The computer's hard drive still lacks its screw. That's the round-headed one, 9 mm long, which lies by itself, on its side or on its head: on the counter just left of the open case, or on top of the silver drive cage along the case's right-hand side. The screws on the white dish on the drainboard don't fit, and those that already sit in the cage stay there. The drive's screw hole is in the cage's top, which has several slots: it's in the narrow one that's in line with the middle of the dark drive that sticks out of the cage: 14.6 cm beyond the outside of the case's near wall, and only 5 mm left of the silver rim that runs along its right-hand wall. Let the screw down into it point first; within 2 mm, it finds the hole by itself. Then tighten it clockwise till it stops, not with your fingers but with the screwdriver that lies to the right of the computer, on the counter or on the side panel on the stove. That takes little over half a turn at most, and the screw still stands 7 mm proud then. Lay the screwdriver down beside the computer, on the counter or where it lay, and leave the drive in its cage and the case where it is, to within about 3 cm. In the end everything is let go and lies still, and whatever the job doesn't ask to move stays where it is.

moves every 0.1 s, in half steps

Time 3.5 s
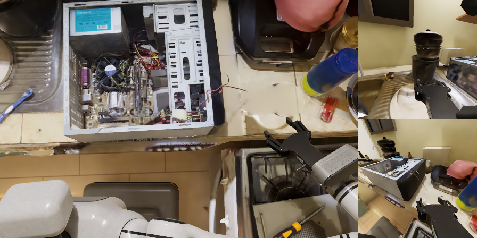C579 R562695281456557569586503551062e554670206 L356695324524528593597498475062e351708215

L517494482478502499462
L535490465458504501462
L552486437440514502475
L560490416424518494493
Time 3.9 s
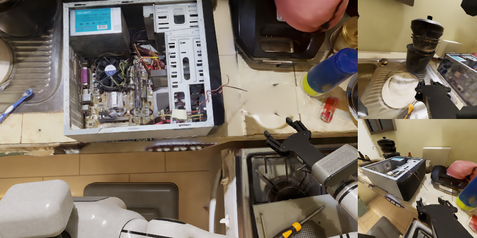C579 R562695281456557569586503551062e554670206 L365695313532557576595479475025e335694224

L557494410424518500500
L555502412426518504500
L558534424441512532500
L560560438456510559500e525358611
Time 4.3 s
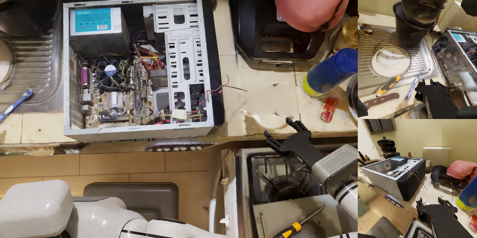C579 R562695281456557569586503551062e554670206 L378703295527590534596478481025e328666246

L580566448450518557500e576370638
L589556465439514544500
L585544480445510530500
L575544482455510521500
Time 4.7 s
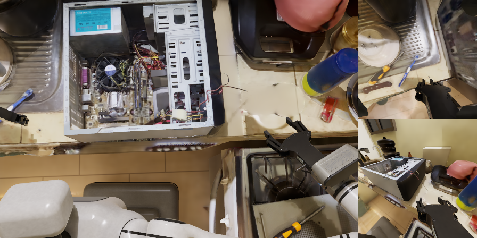C579 R562695281456557569586503551062e554670206 L392716287500600493597499477025e348651270

L540542489470504511500e573490538
L520538495482502505500e534488515
L506516502494500502500
L504504500
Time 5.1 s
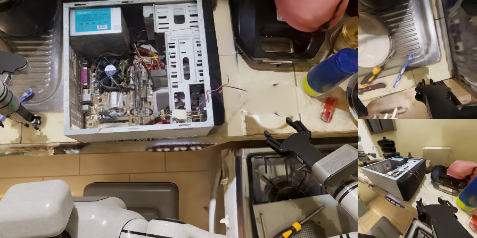C579 R562695281456557569586503551062e554670206 L396721286496598482597500476025e356651274

hold
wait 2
L502506500500500500490
L502512500500500500490
L502512500500500500494
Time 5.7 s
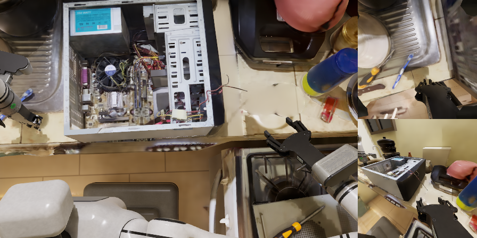C579 R562695281456557569586503551062e554670206 L396723286496598482597500476016e356651274

L500514498
L500516498e498492498
L500514498e498488498
L502508504
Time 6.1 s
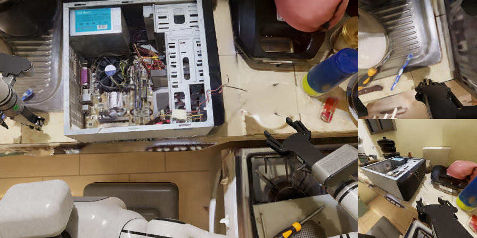C579 R562695281456557569586503551062e554670206 L397725285496598481597500476015e356651274

L502510502
L502512500
L500514498
L500514500
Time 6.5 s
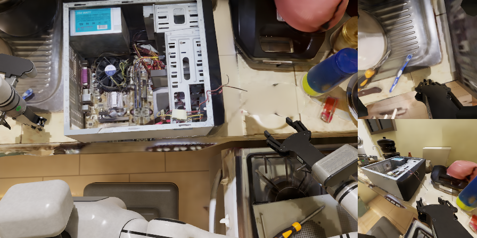C579 R562695281456557569586503551062e554670206 L397728285496598482597500476015e356652274

L500512500
L500512500
L500514500
L498512500
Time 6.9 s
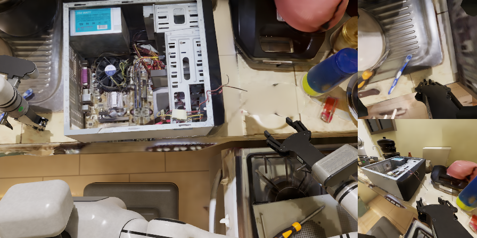C579 R562695281456557569586503551062e554670206 L397730286496598482597500476015e356653274

L498508500
L498506500
L500504500
L500504500
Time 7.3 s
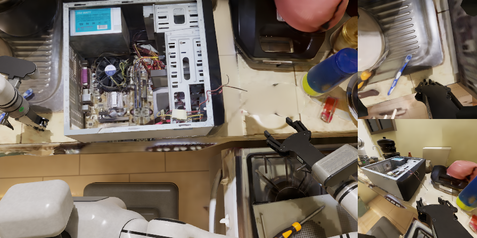C579 R562695281456557569586503551062e554670206 L397731286496598482597500476015e356653274

L500506500
L498506500
L498506500
L498506500
